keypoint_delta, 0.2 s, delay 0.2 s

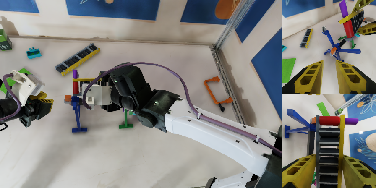R -64 496 335, -59 54 59, -3 -75 66, 54. L -225 515 288, 53 55 64, 78 -1 -63, 26. Camera 699, 10 84 54, 99 -12 0

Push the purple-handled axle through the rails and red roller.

R480495505507499506514523496 L499502500508497495503496503
